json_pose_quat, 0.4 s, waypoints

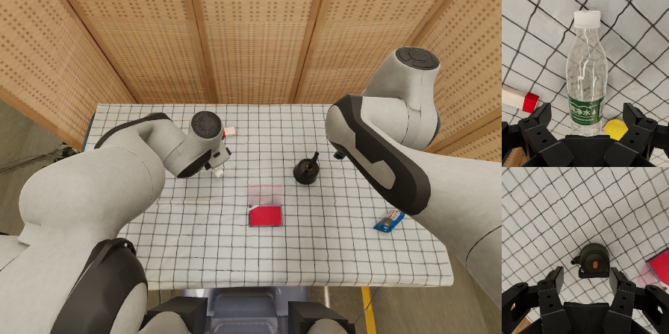R 552 -265 248, 0 0 -100, -84 55 0, 55. L 603 181 95, 26 22 -94, -63 78 1, 85. Camera 230 -1 862, 38 1 -93, 4 -100 0
{"right": {"position": [0.552, -0.265, 0.248], "rotation": [0.001, 0.476, -0.880, -0.001], "gripper": 0.055}, "left": {"position": [0.603, 0.181, 0.095], "rotation": [0.162, -0.328, 0.929, 0.061], "gripper": 0.085}}

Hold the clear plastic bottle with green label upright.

{"right": {"rotation": [0.000, 0.475, -0.880, 0.000]}, "left": {"position": [0.623, 0.197, 0.030], "rotation": [0.165, -0.328, 0.928, 0.060]}}
